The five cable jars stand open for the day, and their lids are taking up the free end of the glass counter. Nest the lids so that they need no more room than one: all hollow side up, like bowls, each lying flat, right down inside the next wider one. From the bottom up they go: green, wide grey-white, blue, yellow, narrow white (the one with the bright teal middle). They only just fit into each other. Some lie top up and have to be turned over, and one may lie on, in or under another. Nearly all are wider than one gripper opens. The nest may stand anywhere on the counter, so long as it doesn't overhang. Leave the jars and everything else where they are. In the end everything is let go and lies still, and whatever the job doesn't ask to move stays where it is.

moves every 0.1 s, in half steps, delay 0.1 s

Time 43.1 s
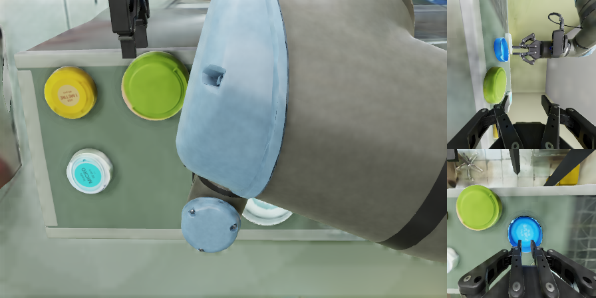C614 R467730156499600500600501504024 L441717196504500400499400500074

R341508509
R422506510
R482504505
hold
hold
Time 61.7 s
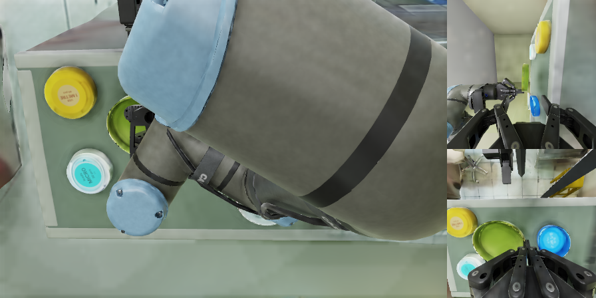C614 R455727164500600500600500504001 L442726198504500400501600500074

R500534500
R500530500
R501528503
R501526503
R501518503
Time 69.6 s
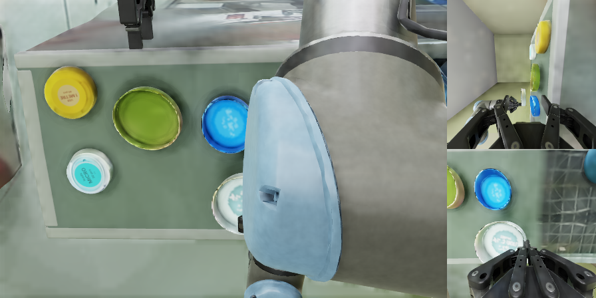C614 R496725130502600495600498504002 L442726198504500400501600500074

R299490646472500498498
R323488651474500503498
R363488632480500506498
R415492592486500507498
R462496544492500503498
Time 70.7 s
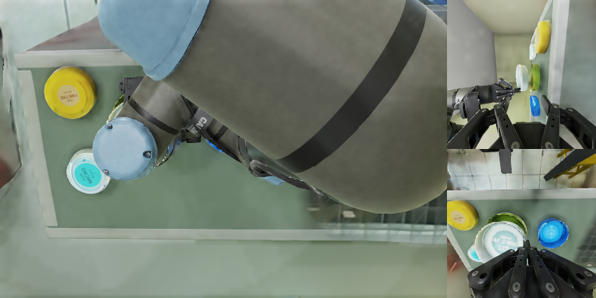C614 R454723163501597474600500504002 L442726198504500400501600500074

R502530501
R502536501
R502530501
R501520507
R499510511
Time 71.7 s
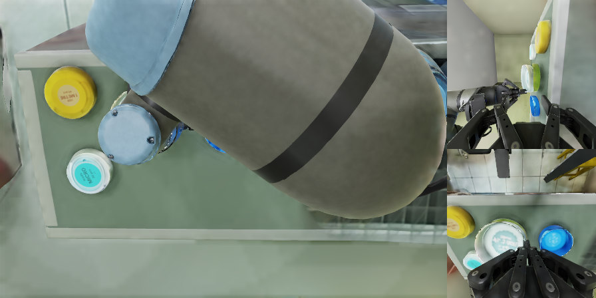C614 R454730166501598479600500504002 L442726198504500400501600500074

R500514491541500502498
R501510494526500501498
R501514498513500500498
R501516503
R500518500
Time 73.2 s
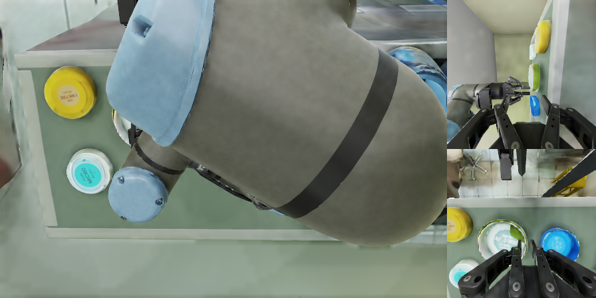C614 R454733165500600500600500504024 L442726198504500400501600500074

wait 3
R500488500
R500476500
R500466500
R499466497
R499478497
R499488497
hold
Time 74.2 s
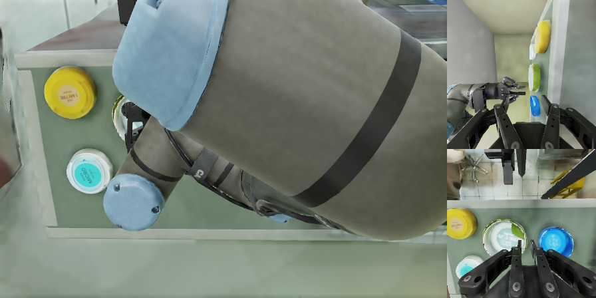C614 R454728165500600500600500504024 L442726198504500400501600500074

hold
hold
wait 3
R548504487
R650512469
R739518466
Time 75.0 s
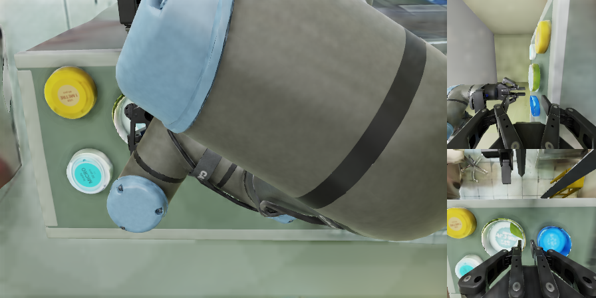C614 R459728164500600500600500504024 L442726198504500400501600500074

R721514482
R618506498
R530502501
hold
hold
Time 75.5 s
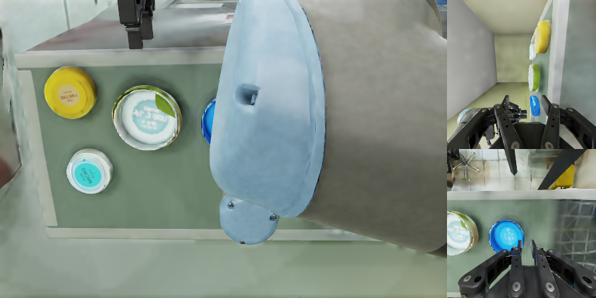C614 R490730160500600500600500504024 L442726198504500400501600500074

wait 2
R499514502
R499526502
R499526502
R500526500
R500528500
R500536500
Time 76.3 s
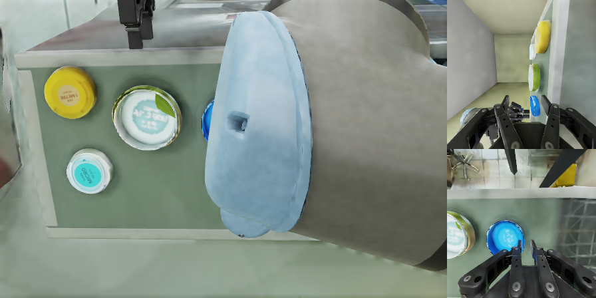C614 R490735160500600500600500504024 L442726198504500400501600500074

R498522499500500500476
R498510499500500500476
R500500500500500500478
R500500500500500500493
hold
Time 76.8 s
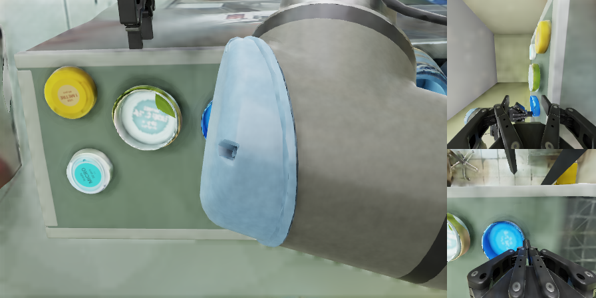C614 R490739160500600500600500504003 L442726198504500400501600500074

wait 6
R500488500
R500476500
R501466498
R500466500
R500468500
R500466500
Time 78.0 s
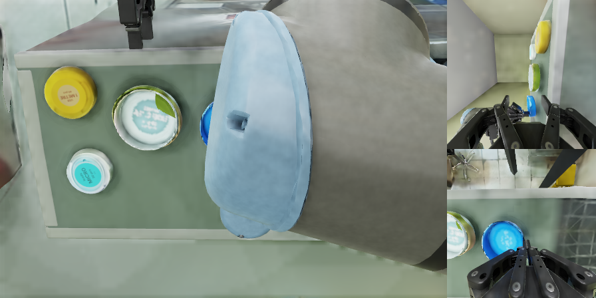C614 R490733160500600500600500504003 L442726198504500400501600500074

R500466500
R500464500
R500464500
R500466500
R501480498
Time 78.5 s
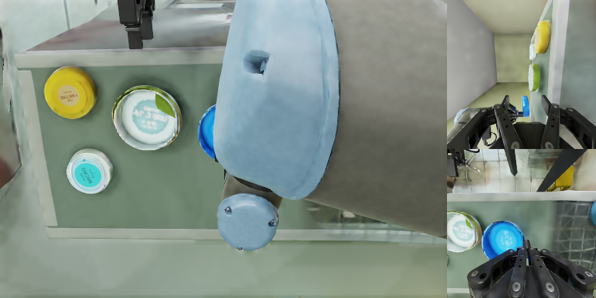C614 R490726161500600500600500504003 L442726198504500400501600500074

R501492498
hold
hold
R479498497496502498497
R429496491485502495497
R360494492472502494497
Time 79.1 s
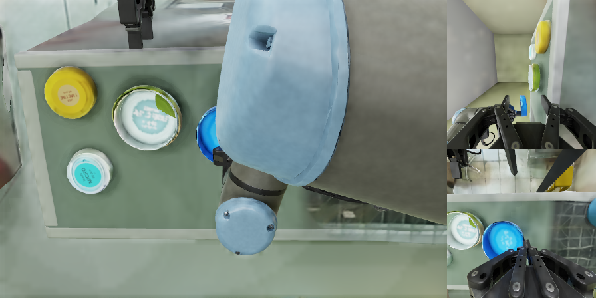C614 R488724160501600499600499504003 L442726198504500400501600500074

R315490504462500496497
R310488519463500503497
R358490524473500505497
R431496516488500503497
R482500505
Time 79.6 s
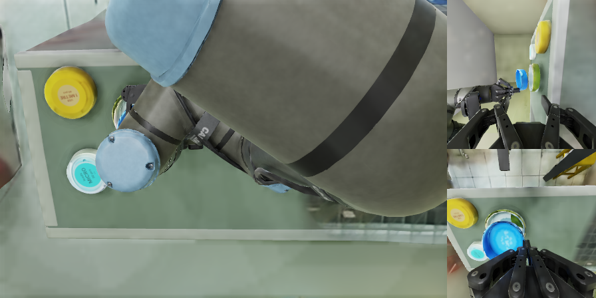C614 R453722162501597475600500504003 L442726198504500400501600500074

R502500501
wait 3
R499510502
R499518502
R499530502
R502532501
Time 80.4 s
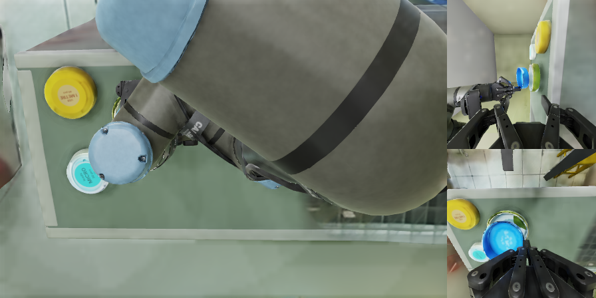C614 R452724162501597474600500504003 L442726198504500400501600500074

R501536503
R501532503
R499524506
R500514509
R500506513
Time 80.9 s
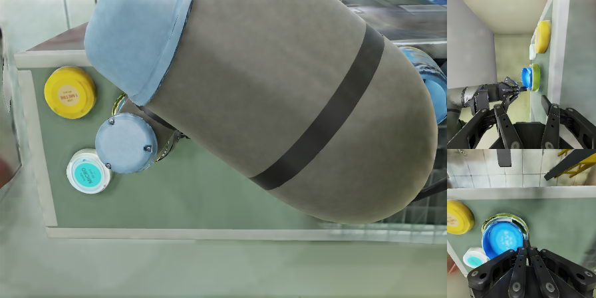C614 R452730163501597474600500504003 L442726198504500400501600500074

R499502515
R498506508515500501497
R499508497530500503497
R500506491525500503497
R499506493523500502497
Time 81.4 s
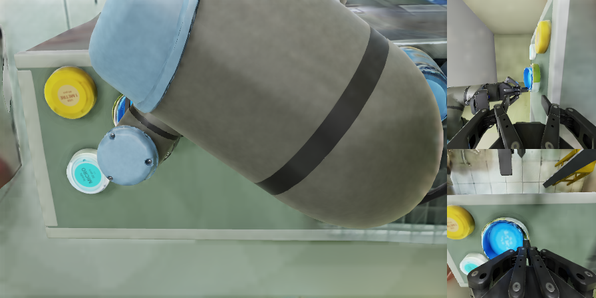C614 R452731165501599485600500504003 L442726198504500400501600500074

R499508493526500501497
R499508493526500501497
R502506496515500501497
hold
hold
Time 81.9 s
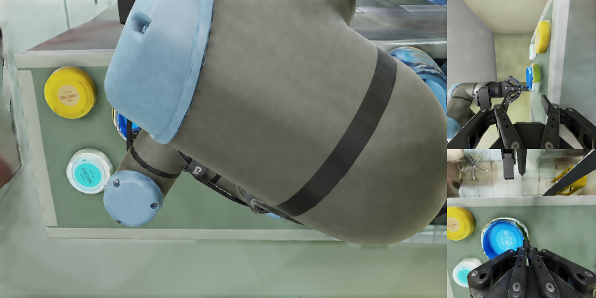C614 R452732164500600500600500504003 L442726198504500400501600500074

hold
R500502500500500500521
R500500500500500500521
R500500500500500500521
R500500500500500500509
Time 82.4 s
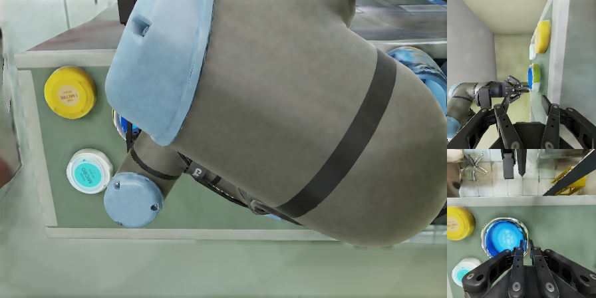C614 R452733164500600501600500504024 L442726198504500400501600500074

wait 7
R500488500
R500476500
R500464500
R499464497
R499476497
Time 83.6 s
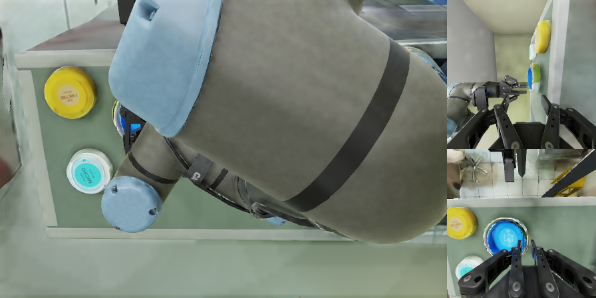C614 R453729164500600501600500504024 L442726198504500400501600500074

R499488497
hold
hold
hold
hold
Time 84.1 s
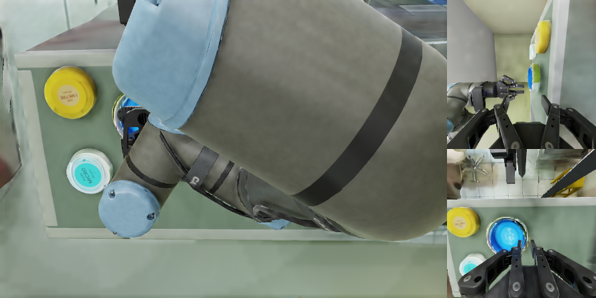C614 R452727164500600501600500504024 L442726198504500400501600500074

hold
R486500496
R450502483
R401506471
R357510466
R331510474
R322512485
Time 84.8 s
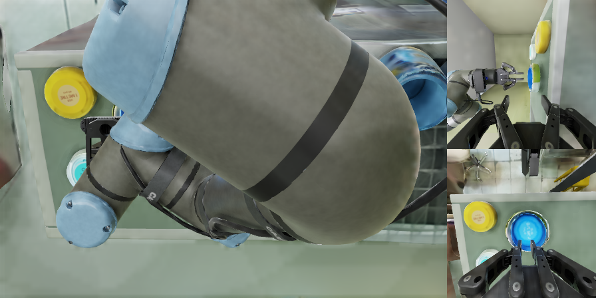C614 R434727158500600500600500504024 L442726198504500400501600500074

R333512499
R362512508
R411510511
R459508507
R491506505
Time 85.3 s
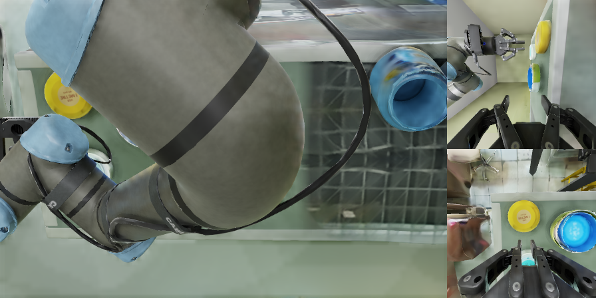C614 R403728158500600500600500504024 L442726198504500400501600500074

R501506503
R501506503
R501506503
R501506503
R499504502
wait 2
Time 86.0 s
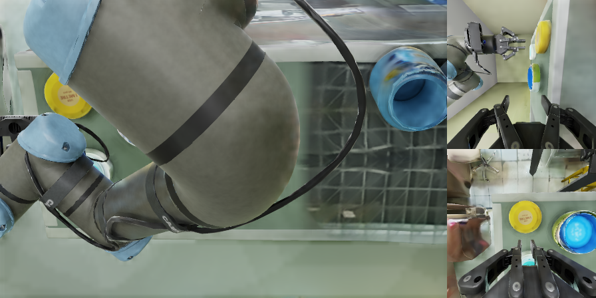C614 R403729158500600501600500504024 L442726198504500400501600500074

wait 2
L483506494
L440524483
L380548472
L332566472
L313570485
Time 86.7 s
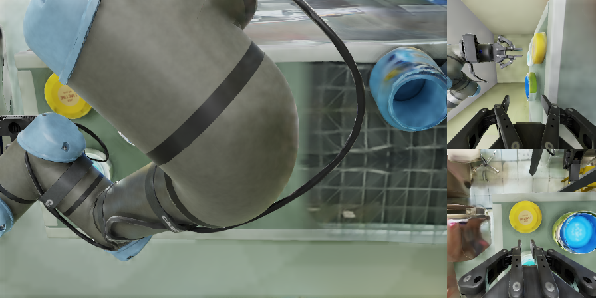C614 R403729158500600501600500504024 L429731194504500400500600500074

L328562499
L377542508
L442520506
L483506503
hold
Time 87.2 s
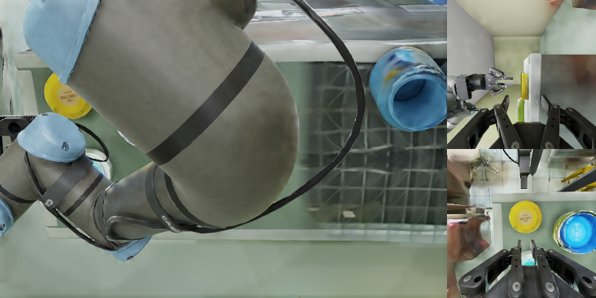C614 R403729158500600501600500504024 L401740194504500400500600500074

hold
hold
R502512501500500500536
R502524501500500500536
R502534501500500500534
R500534500500498500521
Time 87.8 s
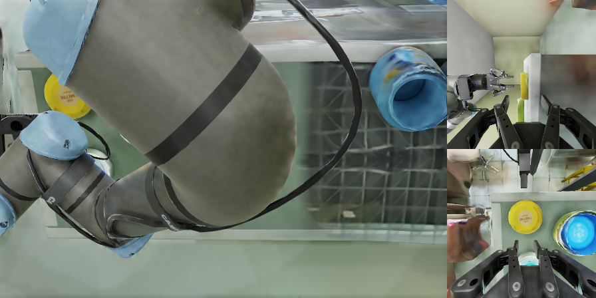C614 R403731158500600501600500504044 L401740194504500400501600500074

R501534503500498500509
R500524500
R500524500
R500528500
R500534500
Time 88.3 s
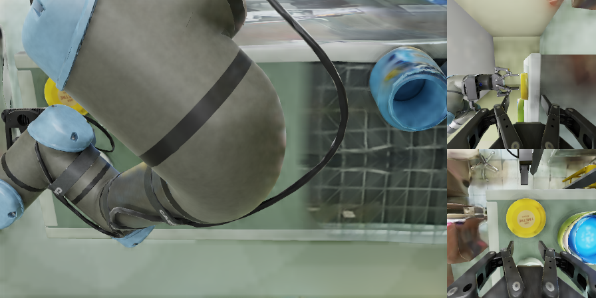C614 R403738158500600501600500505059 L401741194504500400501600500074

R500534500
R500522500
R499510511
R498500523
R498500532
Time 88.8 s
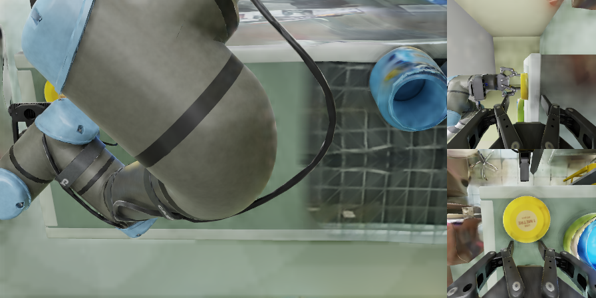C614 R403743160500600501600500505059 L401741194504500400501600500074

R496494531
R496494531
R496494527
R497494525
R499494526
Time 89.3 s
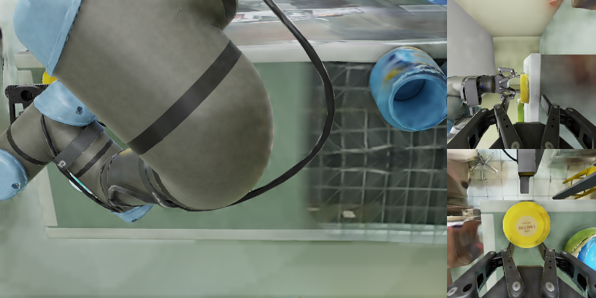C614 R402743167500600501600500505059 L401741194504500400501600500074

R498494532
R496496531
R497496530
R497496525
R499494515
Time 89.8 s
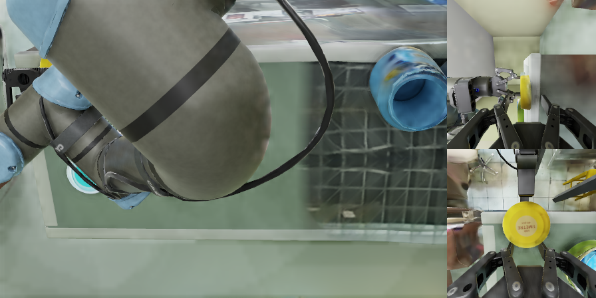C614 R402744174500600501600500505059 L401741194504500400501600500074

R498490499
R500486487
R498488486
R498478490
R498470495
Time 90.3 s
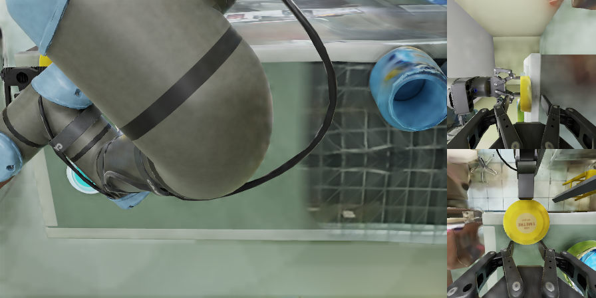C614 R402742174500600501600500505059 L401741194504500400501600500074

R500462496
R501462494
R500462496
R500470496
R499482497
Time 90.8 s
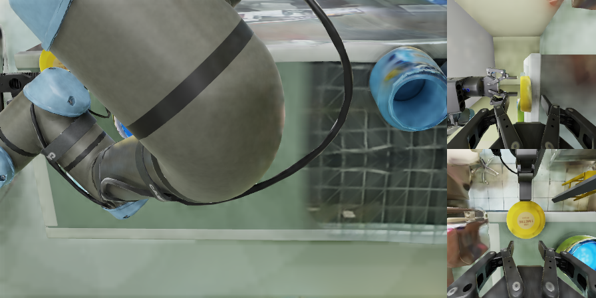C614 R402735173500600501600500505059 L401741194504500400501600500074

R499492497
R499494497
R499494497
R501496498
hold
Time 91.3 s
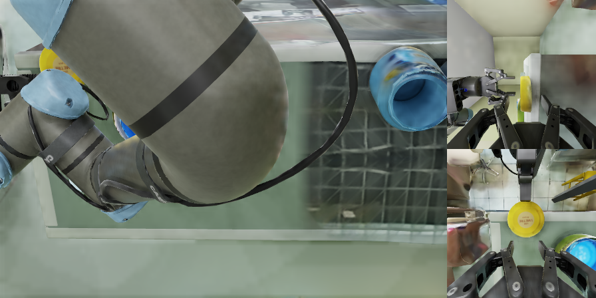C614 R402734173500600501600500505059 L401741194504500400501600500074

hold
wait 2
L500500500500500500460
L500500500500500500460
L500500500500500500460
L500500500500500500460
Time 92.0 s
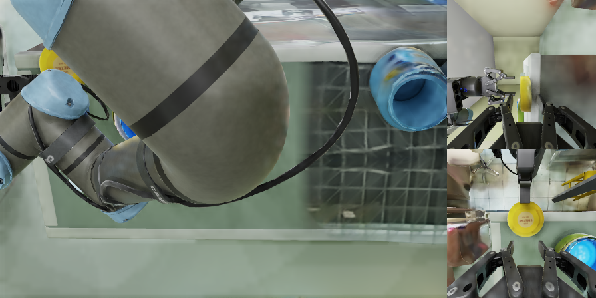C614 R402734173500600501600500505059 L401741194504500400501600500050

L500500500500500500460
L500500500500500500467
L500500500500500500477
L500500500500500500477
L500500500500500500477
